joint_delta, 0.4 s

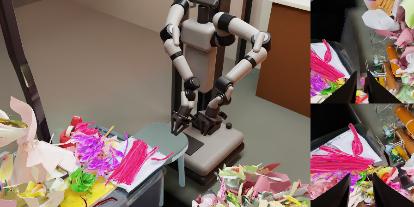R joints -82 -29 -113 -61 -2 39 -39, 464 211 158, 64 1 -77, 37 87 32, 30. L joints -67 75 -74 -97 -89 -43 -6, 426 350 206, 37 -5 -93, 14 99 0, 14. Camera 1562 1064 1277, -62 -55 -56, -67 75 0

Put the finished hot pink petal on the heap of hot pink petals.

R529490495523457483483501 L505496507514469503533501
